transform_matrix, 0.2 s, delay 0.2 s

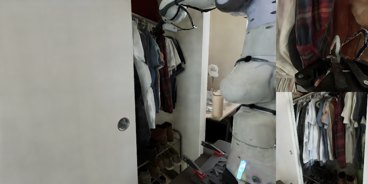R 676 -166 756, 87 -7 -49, 9 100 0, 6. Camera -66 571 403, 80 -59 -12, -59 -80 -3
matrix: -0.486 0.085 0.870 0.676 0.042 0.996 -0.074 -0.166 -0.873 0.000 -0.488 0.756; gripper: 0.006

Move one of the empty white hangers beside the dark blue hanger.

matrix: -0.516 0.084 0.852 0.669 0.046 0.996 -0.071 -0.158 -0.855 0.002 -0.518 0.750; gripper: 0.000
